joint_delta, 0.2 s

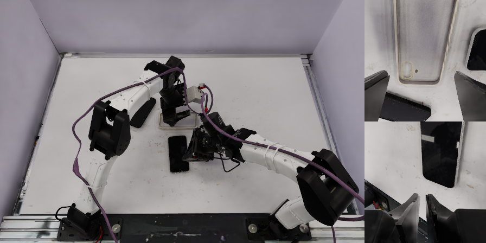R joints 41 86 49 -15 -16 51, 218 -12 86, 26 60 -75, 4 -79 -62, 7. L joints -30 137 125 -68 17 52, 409 43 57, 0 -33 -94, -99 -11 3, 85. Camera -153 1 944, 51 0 -86, 0 -100 -1

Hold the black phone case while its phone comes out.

R534517563452527509493 L543465506500479398501
